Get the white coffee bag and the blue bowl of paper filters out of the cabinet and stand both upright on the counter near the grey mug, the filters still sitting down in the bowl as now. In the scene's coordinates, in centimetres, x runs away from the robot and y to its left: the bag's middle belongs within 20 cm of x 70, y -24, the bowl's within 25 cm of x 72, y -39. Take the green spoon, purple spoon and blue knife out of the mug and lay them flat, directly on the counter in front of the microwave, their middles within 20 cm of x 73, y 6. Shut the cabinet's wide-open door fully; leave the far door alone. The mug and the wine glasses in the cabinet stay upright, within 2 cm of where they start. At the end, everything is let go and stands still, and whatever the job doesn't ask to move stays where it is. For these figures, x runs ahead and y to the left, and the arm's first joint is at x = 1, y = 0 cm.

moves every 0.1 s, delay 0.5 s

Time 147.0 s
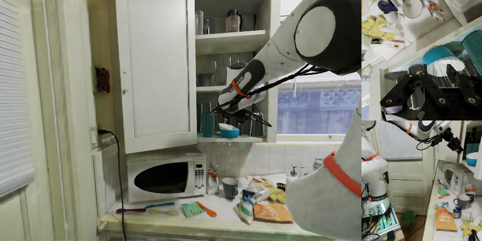C506 R577527477518575564421472555044e579469319

R512495514498508499500
R511494513498507499500
R510495512499506499500
R508496510499504498500
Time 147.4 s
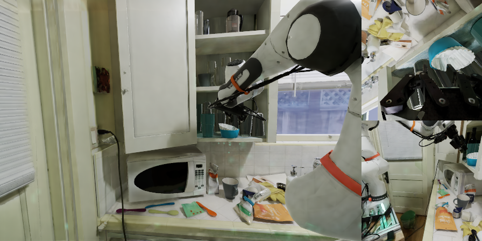C506 R582526480523578558428473565044e579469325

R506496508500503498500
R505497507500503498500
R505496507500503498500
R505496506500503498500
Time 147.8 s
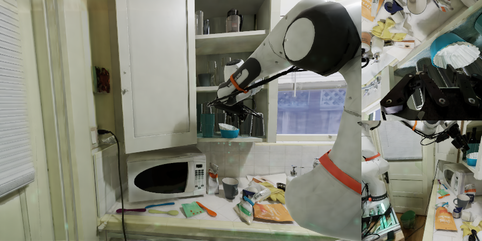C506 R584525482526580555432474569044e580469328

R505497506
R503498505
R502500503
hold
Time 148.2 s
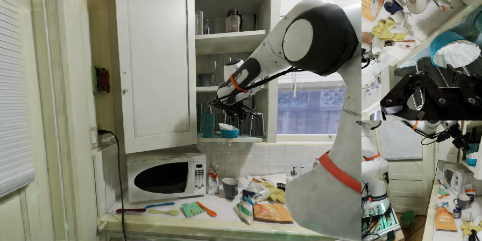C506 R585525483526580554433474570044e580469329

hold
hold
hold
hold
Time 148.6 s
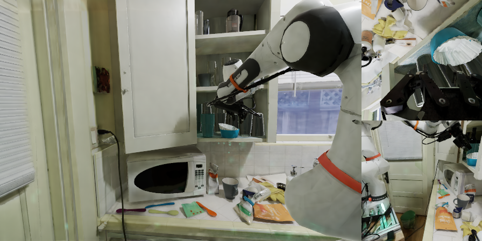C506 R586524484529579554434475571044e580469331

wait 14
R502508504
R504515510
R506521515
R506526520
R503528522
R501528521
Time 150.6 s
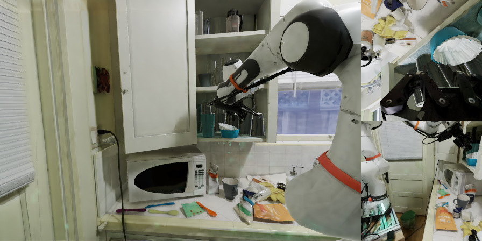C506 R586524485529579554434476571044e581469331

R499526519
R497523517502498501500
R496519515502498501500
R496517514503499502500
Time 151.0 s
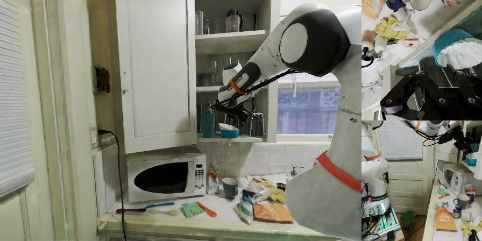C506 R588530486530580552435478573044e581469334

R497514513503499502500
R497512512503499502500
R497509511502498502460
R497507510502498501460
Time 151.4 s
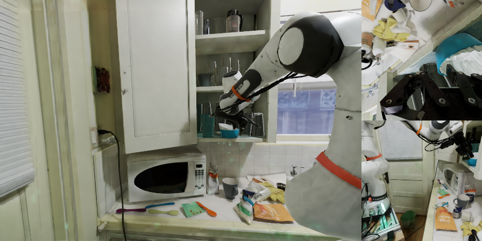C506 R588537488530580551435478573044e583470338

R497504510503498501460
R498504509503499501469
R498504509502499502479
R498505508502499502486
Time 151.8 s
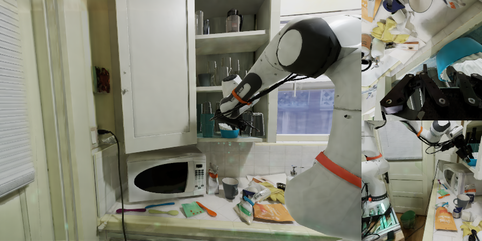C506 R588541489530580551435478573042e584470340

R498503506500499501487
R498500505500499501488
R498494503499499501488
R497487503
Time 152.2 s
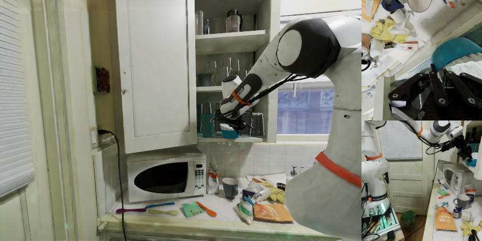C506 R588541490530580552435477572013e584470340

R498488503
R498488503
R498489502
R498490502
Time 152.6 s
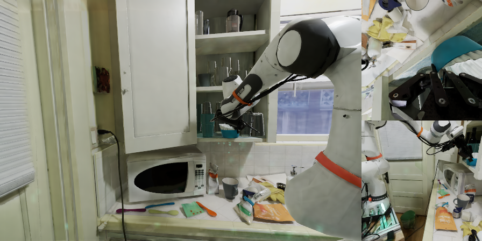C506 R588540491530579554435476572011e584470341

R498490502
R498490502
R499491502
R499495501
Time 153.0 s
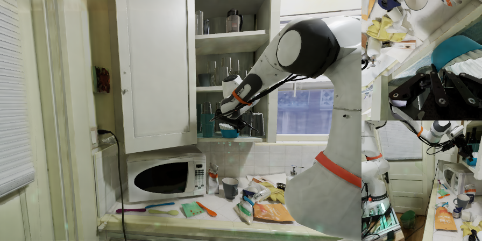C506 R588540491530579554434476571011e584470341

hold
hold
hold
hold
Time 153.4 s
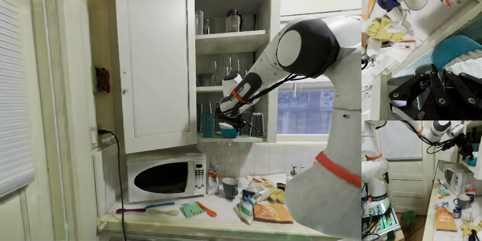C506 R587538492529579554434476571011e584470341

hold
hold
hold
R494493488501502500490
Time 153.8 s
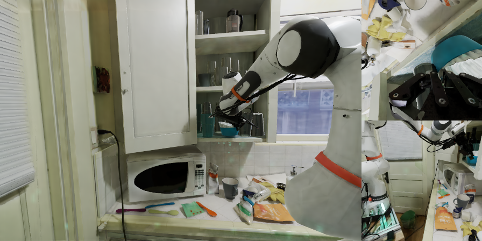C506 R587537492529580553434476571011e584470341

R489486477501504500490
R483484464501505499490
R479484454502507499490
R483489455502507499490
R483497452502507499490
R484505452501507499490
